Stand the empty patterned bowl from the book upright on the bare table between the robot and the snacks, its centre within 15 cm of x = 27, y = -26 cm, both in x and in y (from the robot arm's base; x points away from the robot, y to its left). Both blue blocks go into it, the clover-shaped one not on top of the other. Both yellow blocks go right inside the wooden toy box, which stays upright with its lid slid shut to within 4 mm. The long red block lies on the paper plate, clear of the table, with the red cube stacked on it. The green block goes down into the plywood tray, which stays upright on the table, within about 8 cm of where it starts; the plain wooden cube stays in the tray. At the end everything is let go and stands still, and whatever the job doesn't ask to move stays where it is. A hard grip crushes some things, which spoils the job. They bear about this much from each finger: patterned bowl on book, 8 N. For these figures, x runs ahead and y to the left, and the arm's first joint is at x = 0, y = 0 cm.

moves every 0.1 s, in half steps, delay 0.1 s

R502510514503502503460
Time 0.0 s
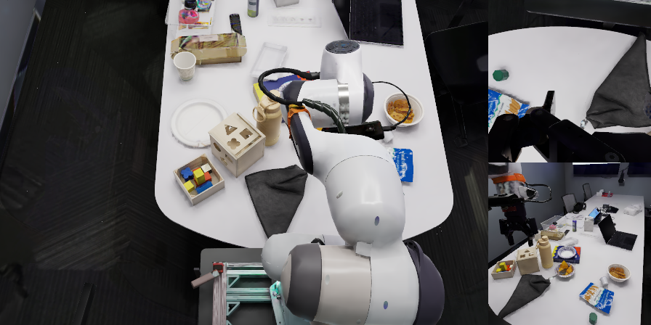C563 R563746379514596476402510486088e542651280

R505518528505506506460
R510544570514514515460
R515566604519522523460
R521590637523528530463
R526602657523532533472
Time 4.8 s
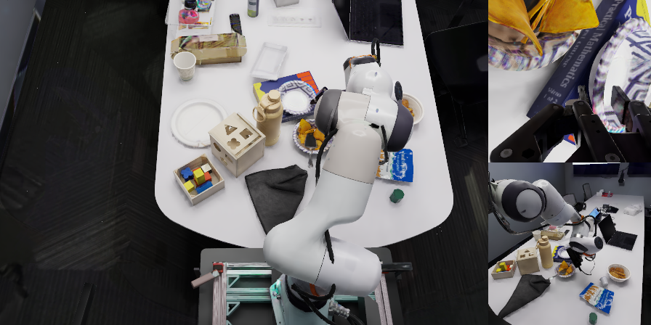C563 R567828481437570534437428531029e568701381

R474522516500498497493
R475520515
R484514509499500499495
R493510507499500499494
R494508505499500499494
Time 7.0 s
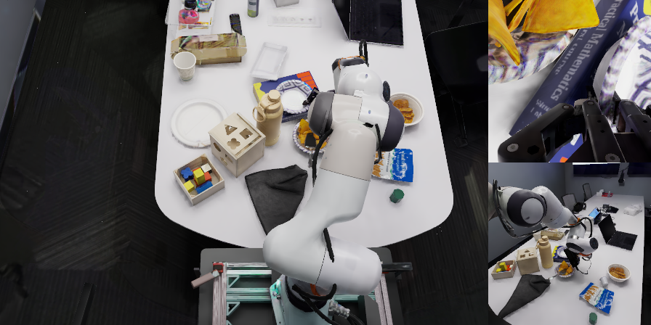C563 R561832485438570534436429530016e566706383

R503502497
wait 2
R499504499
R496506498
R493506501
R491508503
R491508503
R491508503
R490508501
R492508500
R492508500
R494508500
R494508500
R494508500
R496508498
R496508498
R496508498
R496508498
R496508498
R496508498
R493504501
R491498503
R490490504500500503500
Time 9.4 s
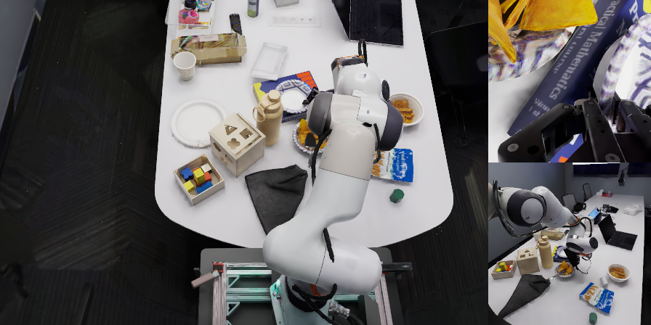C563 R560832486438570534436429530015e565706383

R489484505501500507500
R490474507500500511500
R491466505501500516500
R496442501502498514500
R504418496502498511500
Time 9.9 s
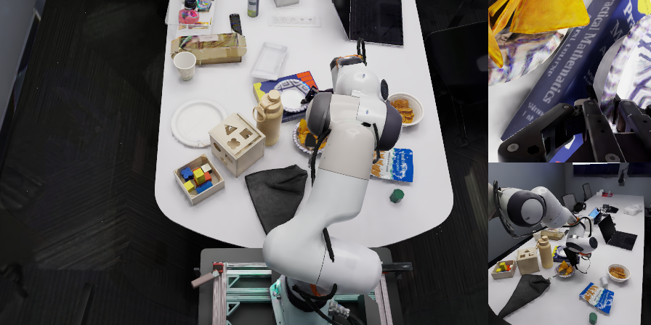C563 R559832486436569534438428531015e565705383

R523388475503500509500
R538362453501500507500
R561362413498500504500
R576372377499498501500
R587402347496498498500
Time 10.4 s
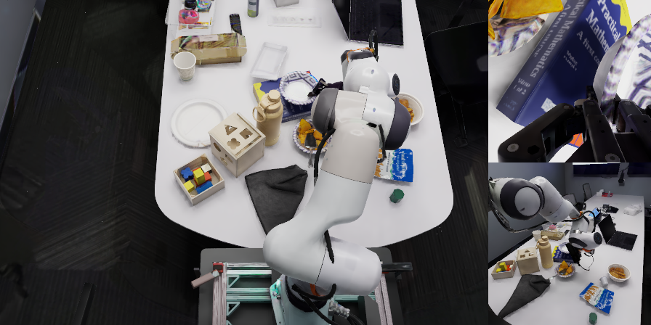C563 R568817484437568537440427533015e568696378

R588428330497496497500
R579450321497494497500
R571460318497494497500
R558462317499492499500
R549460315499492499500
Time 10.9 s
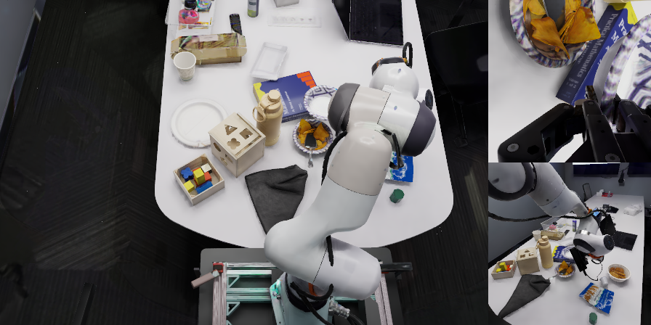C563 R588814458440572537439430537015e573682368

R537458312500494500500
R529456311501494501500
R519456310501494501500
R511458309503494503500
R506462311503494503500
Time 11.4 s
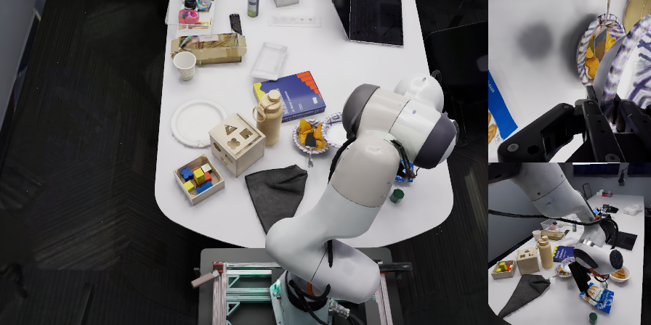C563 R600814428443574536438432540015e577674359

R502468312503494503500
R499488323503494503500
R494504336504494504500
R487532375506492503500
R483556409507492504500
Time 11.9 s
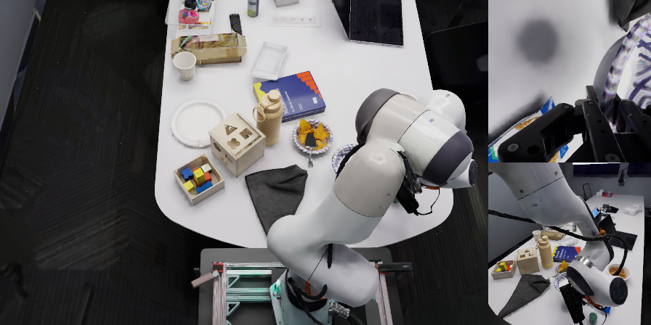C563 R605818399444575536438433542015e581670352

R481576444506492503500
R483592467506492503500
R484590482506494503500
R488584493507494502500
R490566498507496502500
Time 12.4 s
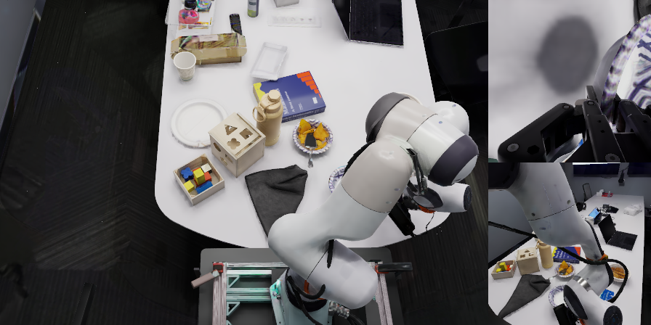C563 R603833390441574534439432541015e588678355

R494550503507498499500
R496532504507498499500
R496518507510498499500
R496504507510498499500
R497496508510498499500
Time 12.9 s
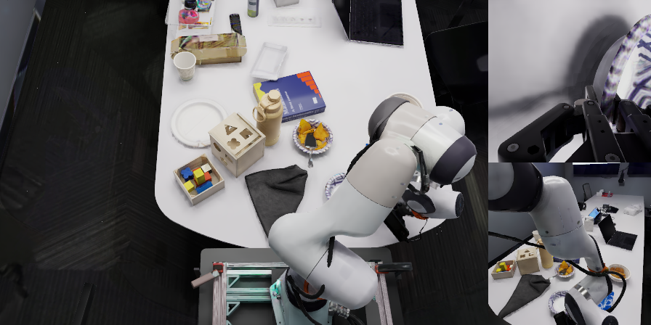C563 R602842389441574533438432540015e591685359

R496490507508498500500
R494488508508500500500
R494488508508500500500
R493488507508500500500
R496488504507498499500
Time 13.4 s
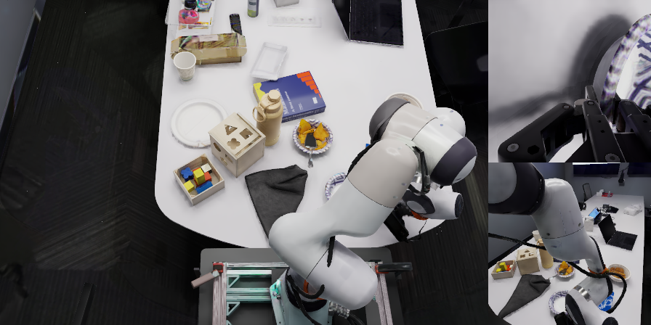C563 R602843390441573534438432539015e592686358

R496488501
R497488500
R496488501
R496490498
R494492497
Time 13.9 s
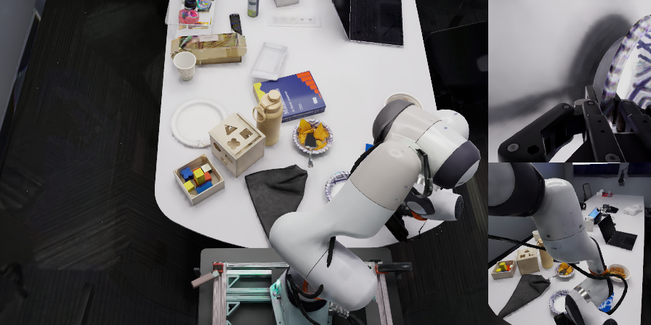C563 R602842390441572536438431537015e593686357

R496494496
R496498496
hold
hold
hold
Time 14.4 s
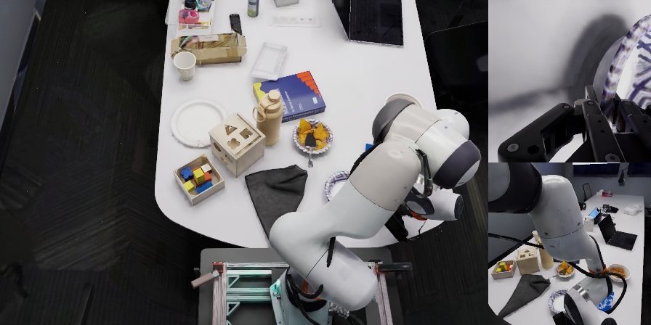C563 R602841390441573536438431537015e593684357

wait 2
R501506501
R501510501
R501512501
R501514501
R501514501499500501507
R501514501499500501507
R501514501499500501506
R501514501
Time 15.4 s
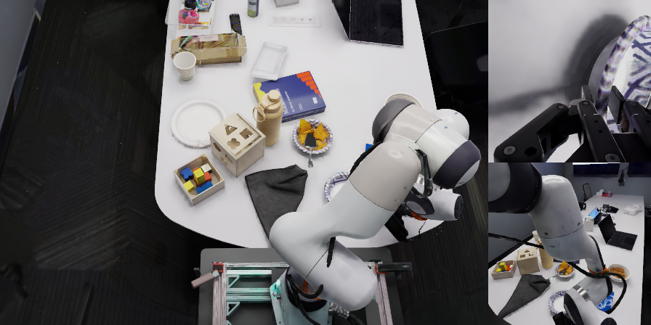C563 R602841390441573536438431537023e593685357

R506508497
R511500495
R524482488
R539466480
R543434479
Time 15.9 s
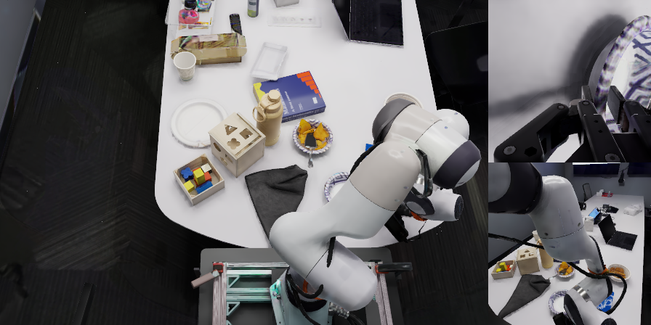C563 R604841389442573535437432538023e592683356

R540402484
R510366505497502503500
R481340521496504501500
R434336535490504498500
R401342543486504494500
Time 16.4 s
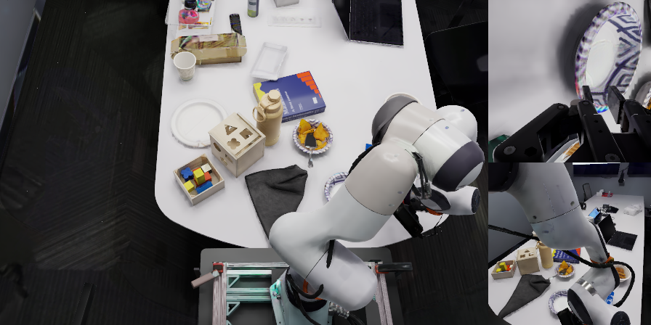C563 R608824391444575536436434539023e585673350

R374364544481506488478
R361384542478506482478
R353406542477508481480
R352418540478510479490
R354428540477512478500
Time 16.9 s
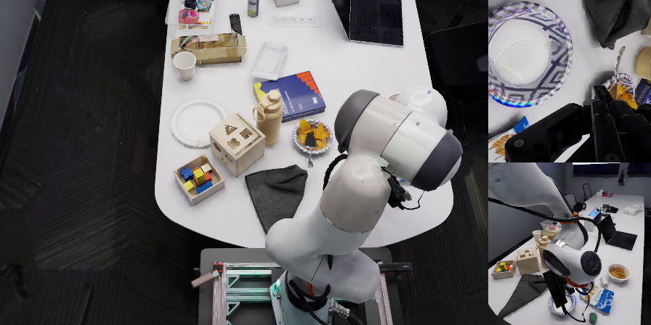C563 R585805404453583529432445548000e564656341

R357434541477512478500
R360438544478512477500
R363440546480514475500
R365442549480514475500
R367444551481514477500
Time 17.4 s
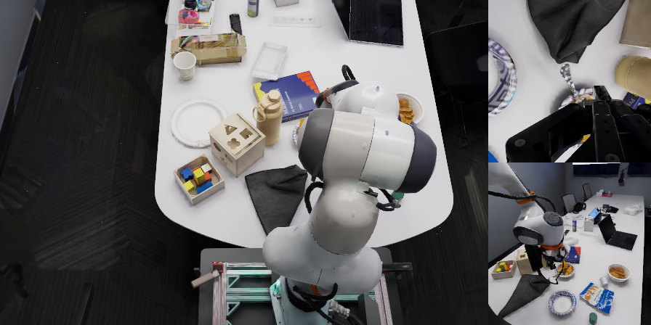C563 R557796415468593519428463558000e549650332

R368444552481516477500
R371446555482516475500
R372448559482516475500
R372450565482516475500
R370460566481518477500
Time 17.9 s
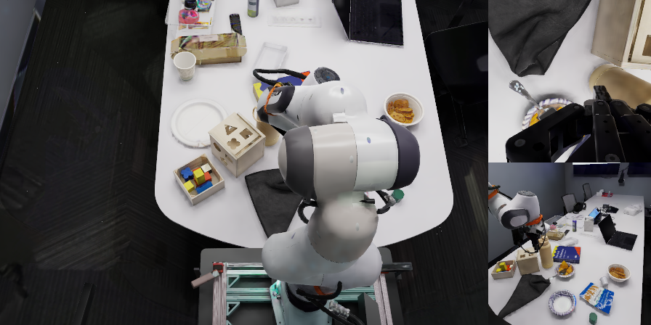C563 R530786426484598511427481566000e542649330

R372470568478518477500
R382496570478516477500
R392518569479516478500
R422556560482512484500
R449584551485510487500
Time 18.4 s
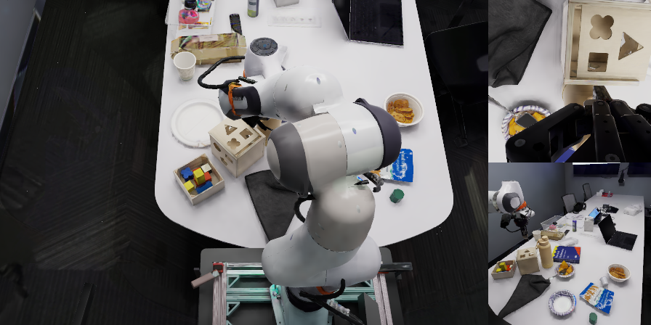C563 R505781436496600505430494571000e537652338

R476602536488508490500
R492606527490506493500
R502584520495506494500
R508562514497504494500
R512536513500504494500
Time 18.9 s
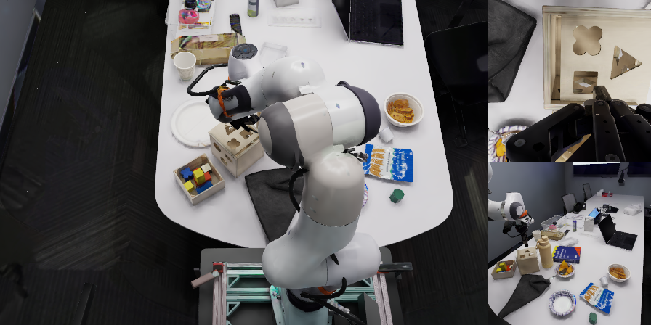C563 R501798439498600500432499573000e535659351

R514516512500504494500
R514506512500504494500
R512504510500504494500
R512504510500504494500
R514504509500504494500
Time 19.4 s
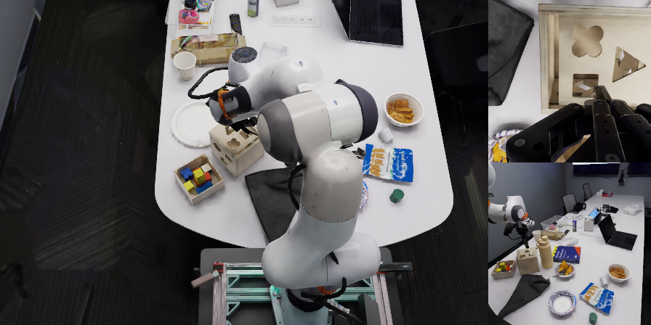C563 R501799439498600500432498573000e534660353

R511504506499502496500
R507506504
R504504502
hold
hold
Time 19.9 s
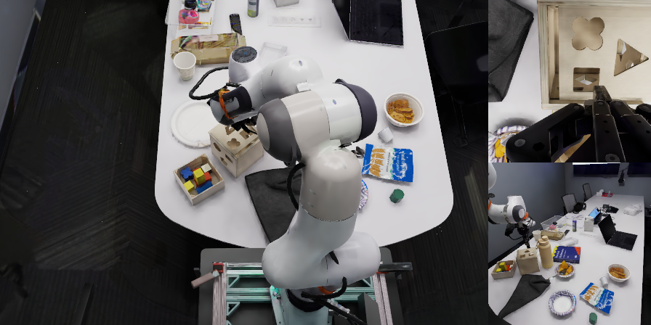C563 R502800441499600501433499574000e534661354

R502498496
R502498496
R502498496
hold
hold
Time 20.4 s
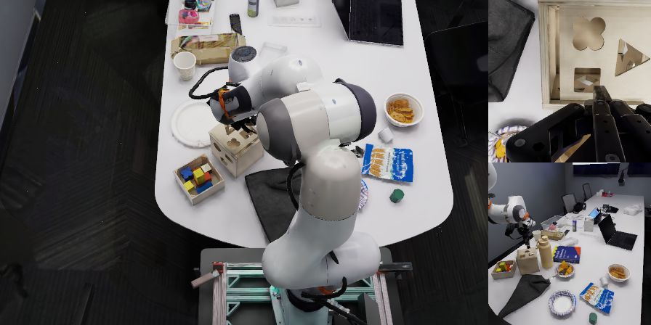C563 R502800440500600500433500574000e534661355

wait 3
R503514500
R506528500
R507552502
R510572505501502499500
R505578509
R500578511
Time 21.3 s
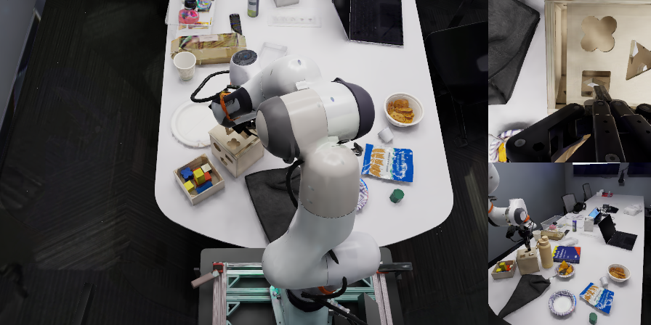C563 R504807439501600498433503574000e534664358

R494564514
R492552515506500503500
R492532515506500503500
R492520515506500503500
R482510528506502503500
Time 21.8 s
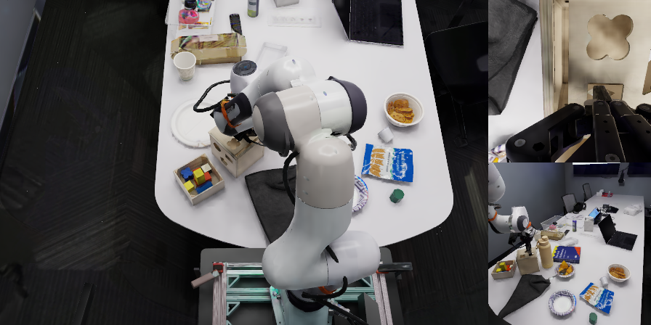C563 R504815439501600497433503574000e532668363

R473506539506502503500
R457504554506502503500
R447506561
R451508556
R457510548
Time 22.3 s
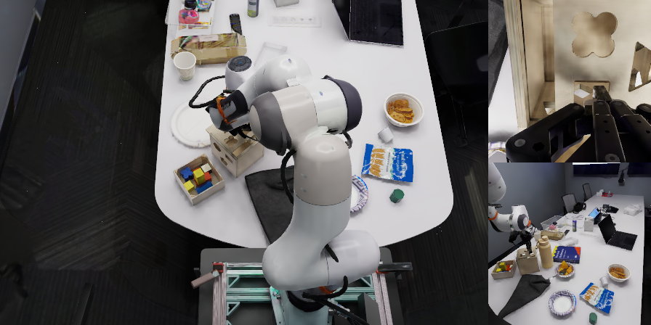C563 R498814446501600500433501574000e531670365

R472512534
R485512522
R493512512
R497512508
R497510506
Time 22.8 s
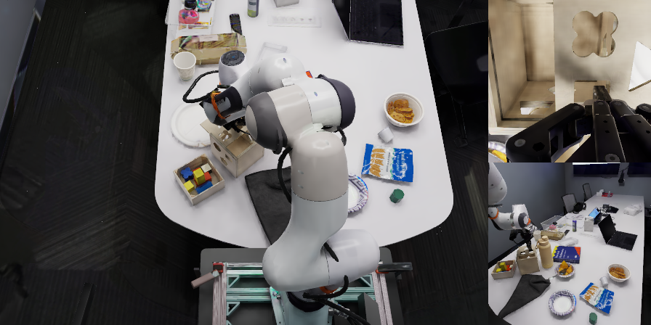C563 R495814450501600500433501574000e529673367

R497510506
R497508503
R497506503
R497502503
hold
